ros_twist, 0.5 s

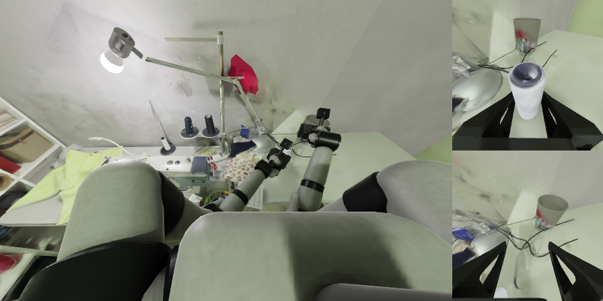R 594 -361 299, 86 -25 -44, -28 -96 -1, 75. L 530 -254 180, 62 -70 -36, -75 -66 -1, 45. Base. Camera 64 62 695, 70 0 -72, 0 -100 0

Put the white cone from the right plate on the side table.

right_twist: {linear: {x: -0.013, y: -0.093, z: -0.009}, angular: {x: 0.00, y: -0.01, z: -0.10}}
right_gripper: {position: 0.075}
left_twist: {linear: {x: -0.015, y: -0.080, z: -0.028}, angular: {x: -0.01, y: -0.03, z: -0.06}}
left_gripper: {position: 0.000}
cmd_vel: {linear: {x: 0.000, y: 0.000}, angular: {z: -0.004}}
